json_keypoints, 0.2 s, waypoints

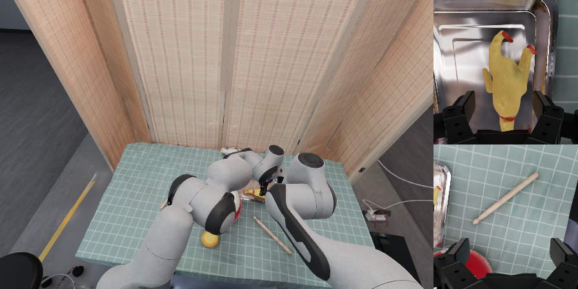R 325 -216 287, 0 -2 -100, -99 -12 1, 85. L 564 -202 59, 0 1 -100, -99 11 0, 61. Camera -51 50 1059, 68 1 -73, 5 -100 4
{"right": {"points": [325.2, -213.8, 407.4, 377.0, -209.8, 287.1, 272.8, -222.8, 287.7]}, "left": {"points": [563.5, -203.2, 178.8, 523.5, -197.9, 58.7, 604.5, -206.8, 58.9]}}

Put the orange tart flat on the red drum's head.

{"right": {"points": [319.7, -174.7, 387.3, 372.9, -160.7, 268.5, 272.7, -192.0, 266.3]}, "left": {"points": [565.7, -183.4, 238.8, 523.9, -170.8, 119.8, 602.0, -193.9, 117.8]}}
